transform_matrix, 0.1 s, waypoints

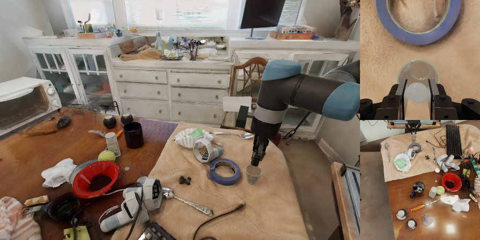R 387 29 111, 1 0 -100, 15 -99 0, 19. Camera 370 510 511, 46 -72 -52, -85 -53 -1
matrix: 0.989 0.150 0.007 0.387 0.150 -0.989 -0.002 0.029 0.006 0.003 -1.000 0.111; gripper: 0.019

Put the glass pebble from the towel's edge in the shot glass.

matrix: 0.989 0.151 0.006 0.385 0.151 -0.989 -0.003 0.028 0.006 0.004 -1.000 0.112; gripper: 0.000
